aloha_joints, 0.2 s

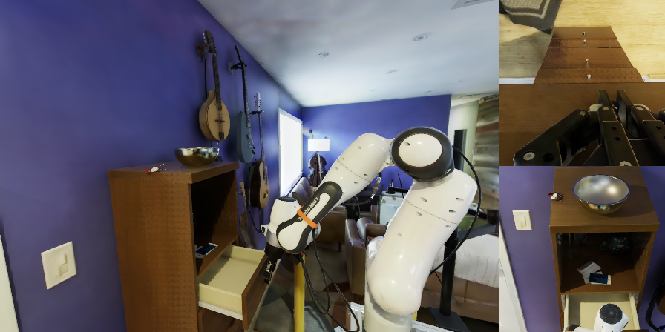R joints -4 -23 -9 -167 1 158 -16, 385 -70 150, 24 3 -97, -7 100 1, 12. Camera 113 620 695, 43 -89 -12, -90 -43 -4
[-0.063, -0.397, -0.164, -2.918, 0.016, 2.754, -0.280, 0.14]

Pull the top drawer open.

[-0.110, -0.514, -0.151, -3.011, -0.022, 2.733, -0.267, 0.00]
